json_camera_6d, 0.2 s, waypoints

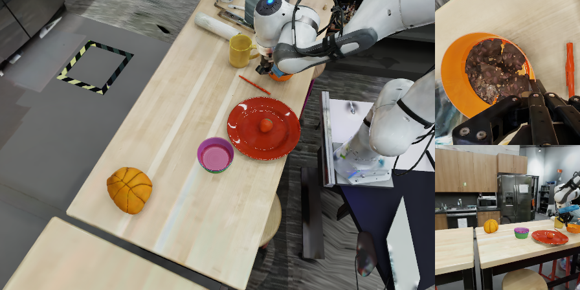R 201 -274 1073, 21 28 94, -73 68 -4, 1. Camera 904, -1 -45 -89
{"arm": {"position": [0.201, -0.274, 1.073], "rotation": [0.651, 0.677, -0.344, -0.730, 0.682, -0.042], "gripper": 0.001}}

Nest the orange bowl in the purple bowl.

{"arm": {"position": [0.200, -0.295, 1.022], "rotation": [0.659, 0.668, -0.346, -0.724, 0.688, -0.051], "gripper": 0.000}}
